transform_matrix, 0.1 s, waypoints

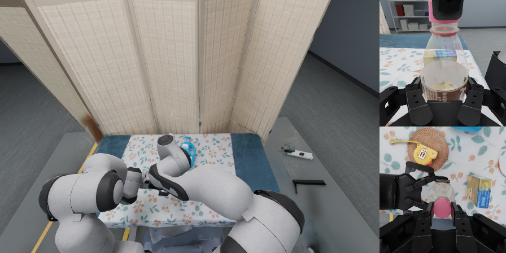R 361 34 261, 0 0 -100, 8 -100 0, 27. L 359 35 153, -5 -94 -34, -100 5 1, 57. Camera -87 -68 1110, 71 0 -71, -3 -100 -3
right matrix: 0.997 0.076 0.001 0.361 0.076 -0.997 -0.001 0.034 0.001 0.001 -1.000 0.261; gripper: 0.027
left matrix: -0.012 -0.999 -0.049 0.359 -0.345 0.050 -0.937 0.035 0.939 0.005 -0.345 0.153; gripper: 0.057

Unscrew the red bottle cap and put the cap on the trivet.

right matrix: 0.998 0.071 0.002 0.361 0.071 -0.998 -0.002 0.034 0.002 0.002 -1.000 0.281; gripper: 0.000
left matrix: -0.007 -0.999 -0.048 0.359 -0.349 0.048 -0.936 0.035 0.937 0.010 -0.348 0.153; gripper: 0.017
